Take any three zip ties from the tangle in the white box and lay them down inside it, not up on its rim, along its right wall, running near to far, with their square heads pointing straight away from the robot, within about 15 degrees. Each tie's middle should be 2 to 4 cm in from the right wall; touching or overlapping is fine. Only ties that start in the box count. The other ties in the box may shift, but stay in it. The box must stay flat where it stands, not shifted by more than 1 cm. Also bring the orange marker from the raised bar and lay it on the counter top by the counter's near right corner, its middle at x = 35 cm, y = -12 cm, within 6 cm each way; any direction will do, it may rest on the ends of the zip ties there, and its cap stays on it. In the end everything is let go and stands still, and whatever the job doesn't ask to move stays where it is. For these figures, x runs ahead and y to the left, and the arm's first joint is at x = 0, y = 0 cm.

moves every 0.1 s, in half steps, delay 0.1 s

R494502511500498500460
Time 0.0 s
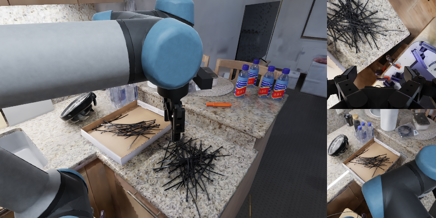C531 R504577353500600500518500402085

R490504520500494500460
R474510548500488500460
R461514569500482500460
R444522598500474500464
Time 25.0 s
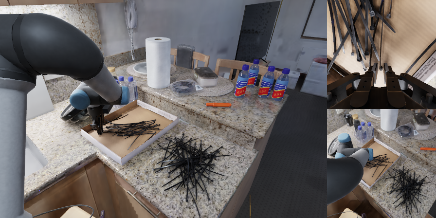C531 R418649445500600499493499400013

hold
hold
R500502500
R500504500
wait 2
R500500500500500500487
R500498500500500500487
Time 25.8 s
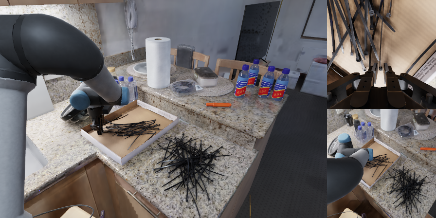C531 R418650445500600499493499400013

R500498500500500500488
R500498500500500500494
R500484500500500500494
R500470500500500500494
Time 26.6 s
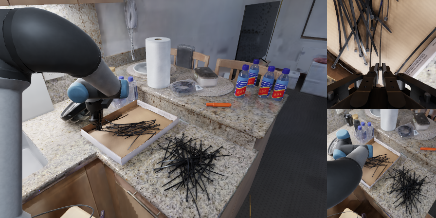C531 R418640445500600498493498400006

R500466503
R500480503
R502490504
R502490504
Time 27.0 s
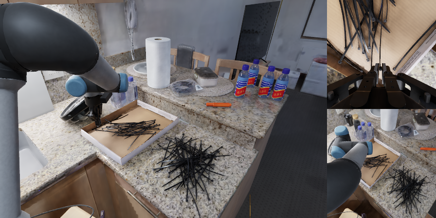C531 R418635445500600498493498400006

R502490504
R499492504
R500494503
R500496503
hold
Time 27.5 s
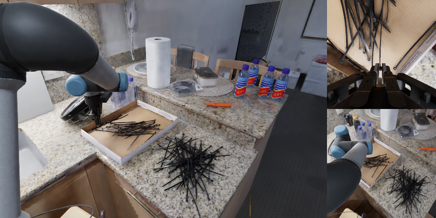C531 R418634445500600499493499400006

hold
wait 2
R511500498500510500494
R521500498500518500494
R551500498498544499494
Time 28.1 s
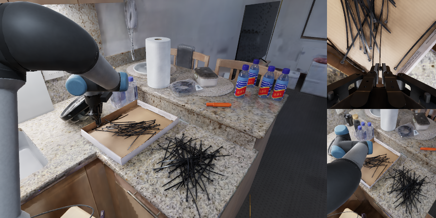C531 R419634445500600499490499401006

R572500496498564496494
R604502495496592495494
R618502493498604493494
R629502494499612494494
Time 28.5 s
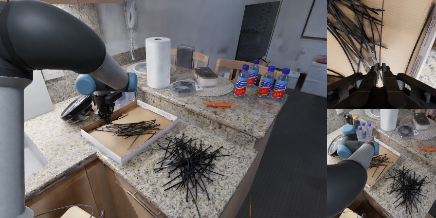C531 R432634445501600498449499414006

R629502494500612493494
R628502493502612491494
R628502493500612490494
R629502491502612491494
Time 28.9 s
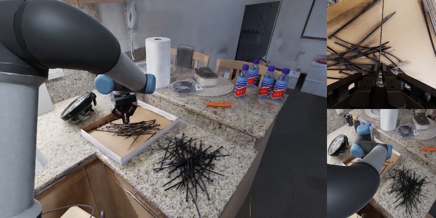C531 R455634445504600496405503468006

R628502493502612491494
R612514494502598491494
R596522494502582491494
R560554493502548494494
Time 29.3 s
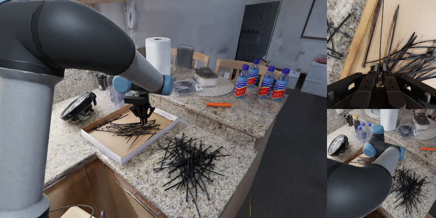C531 R477634444506600495406508533006

R535576493500524497494
R510576493
R508558493
R503532492
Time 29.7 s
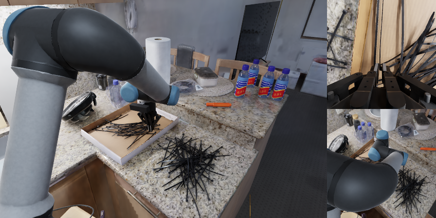C531 R483644444507600494412509547006

R502520494
R499510494500500500514
R499510494500500500507
R499510494500500500507
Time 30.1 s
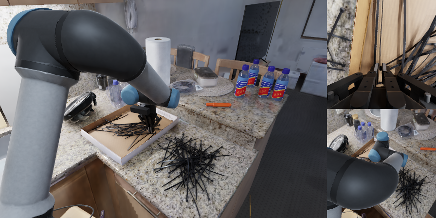C531 R484646444507600495412509547011

R501508496
R500506497
R500504497
hold
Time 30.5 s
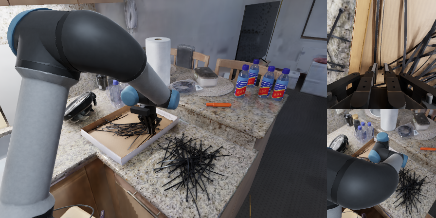C531 R484647443507600494412509547013

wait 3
R499490502
R497478500
R476468492502498504500
R456466485505498506500
R433476475507496510500
R425486470509494512500
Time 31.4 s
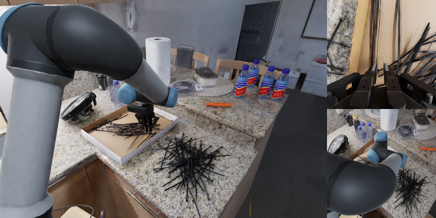C531 R479643441505600495412506547013

R433508473508494509500
R448524479508496506500
R473532493
R488530496
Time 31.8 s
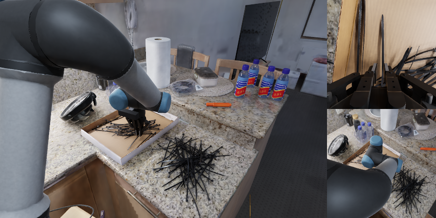C531 R468646436500600500410500544013

R496516502
R497506500
hold
hold
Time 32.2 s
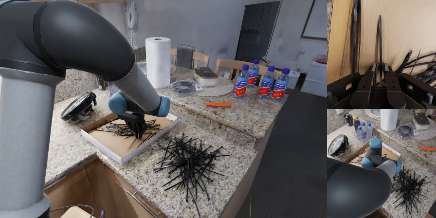C531 R468649436499600500410499544013

R499498502499500502487
R499498502499500502487
R499498502500500500488
hold
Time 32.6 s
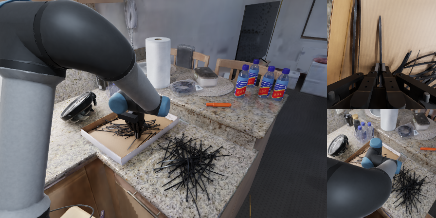C531 R467649436499600500410499544004

R496496492
R493494482
R487490468
R483486460
